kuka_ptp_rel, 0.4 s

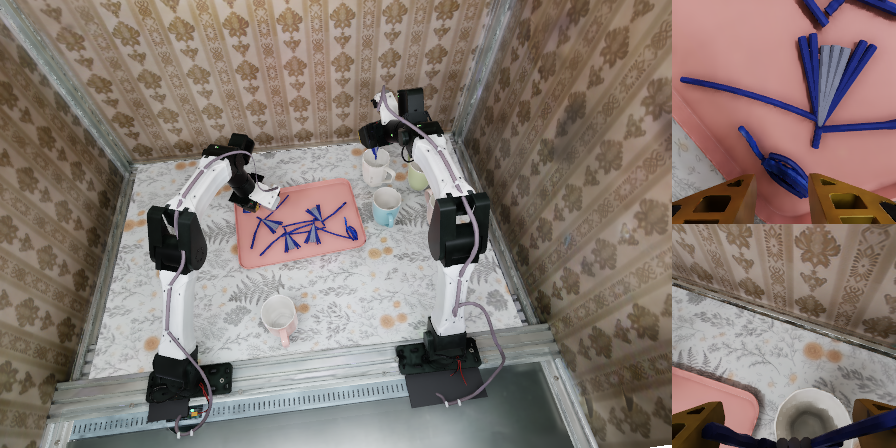R joints 1 114 107 -30 -20 -11, 560 -215 239, 72 37 -58, 43 -90 -5, 63. L joints -21 134 122 -67 7 101, 470 135 78, 13 -18 -97, -86 46 -21, 24. Camera -192 -49 961, 54 -4 -84, -10 -100 -2

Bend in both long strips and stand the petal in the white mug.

R: PTP_REL {A1 0.06, A2 0.46, A3 -5.12, A4 5.55, A5 0.05, A6 -0.09}
R: GRIP(58.9)
L: PTP_REL {A1 -0.33, A2 4.28, A3 4.02, A4 -2.89, A5 -3.97, A6 2.06}
L: GRIP(24.2)
